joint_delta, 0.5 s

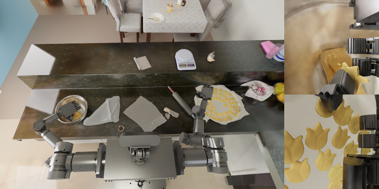R joints -74 98 -70 73 35 12 116, 606 -624 35, 24 -16 -96, -56 79 -27, 40, tips -59 -66 137, -68 -114 135, -44 -130 133, -6 -90 63. L joints -87 -59 -143 80 -95 -99 -66, 444 553 67, 10 36 -93, 92 -39 -6, 5, tips -57 97 113, -55 108 108, -28 123 114, -11 105 33. Camera -102 6 1257, 50 -3 -86, -4 -100 2

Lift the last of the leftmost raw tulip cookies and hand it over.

R524540554521483459458522t500505504i497494503m497493503 L501499502497501501502519t500497504i499504504m496513507r500500500
